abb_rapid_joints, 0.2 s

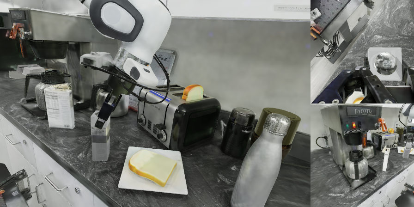R joints -90 -17 69 -135 26 103 11, 376 -76 143, -28 31 -91, 76 65 -1, 46. Camera 111 -470 382, 74 57 -35, 64 -77 10
MoveAbsJ [-90.1,-17.3,68.8,-135.1,26.0,103.1,10.6], vmax, fine, tool0;
g_MoveTo 45.9;

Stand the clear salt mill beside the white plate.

MoveAbsJ [-91.6,-15.9,70.6,-136.4,25.7,106.1,10.8], vmax, fine, tool0;
g_MoveTo 5.5;
